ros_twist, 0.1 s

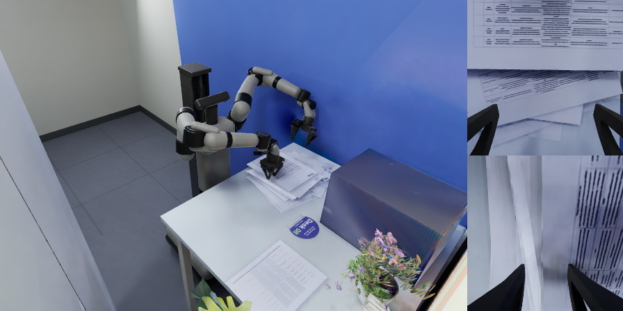R 353 99 59, 0 -1 -100, -1 100 -1, 38. L 302 354 125, 2 -42 -91, -100 -4 -1, 87. Base. Camera 1099 -741 933, -64 52 -56, 63 77 0

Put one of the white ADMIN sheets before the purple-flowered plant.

right_twist: {linear: {x: 0.000, y: -0.003, z: -0.007}, angular: {x: 0.00, y: 0.00, z: 0.00}}
right_gripper: {position: 0.037}
left_twist: {linear: {x: 0.000, y: 0.000, z: 0.000}, angular: {x: 0.00, y: 0.00, z: 0.00}}
left_gripper: {position: 0.090}
cmd_vel: {linear: {x: 0.000, y: 0.000}, angular: {z: 0.00}}
